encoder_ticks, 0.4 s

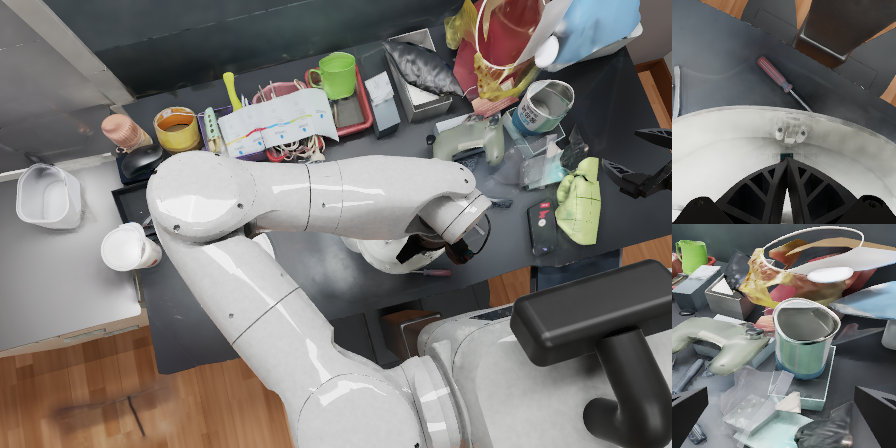R joints 4 50 -30 -122 51 8 35, 256 -402 229, 74 33 -58, 40 -92 -2, 89. L joints -1 -64 19 -127 -10 37 -65, 192 3 184, -10 -6 -99, -48 88 0, 8. Camera 123 194 1009, 18 -5 -98, -26 -97 0
2095,2623,1703,661,2623,2143,2441,89,2033,1317,2265,602,1937,2464,1311,8

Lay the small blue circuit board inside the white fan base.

2095,2623,1703,661,2623,2143,2441,89,2044,1312,2273,610,1943,2461,1320,0
